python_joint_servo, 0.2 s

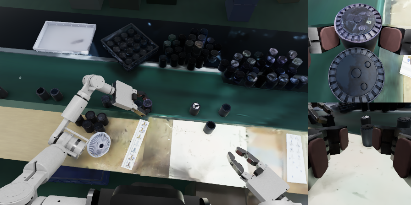R joints 78 9 -137 -107 57 -44 21, 368 -423 153, 78 56 -28, 53 -83 -18, 52. L joints -134 -89 118 -60 -58 76 60, 669 68 38, 10 -70 -71, -99 -12 -2, 38. Camera 19 -8 1278, 48 3 -88, 8 -100 1
right.servo_j([1.364, 0.152, -2.393, -1.859, 0.992, -0.761, 0.359])
right.gripper.move(0.052)
left.servo_j([-2.335, -1.561, 2.056, -1.052, -1.004, 1.323, 1.043])
left.gripper.move(0.038)

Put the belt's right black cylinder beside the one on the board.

right.gripper.move(0.057)
left.gripper.move(0.026)
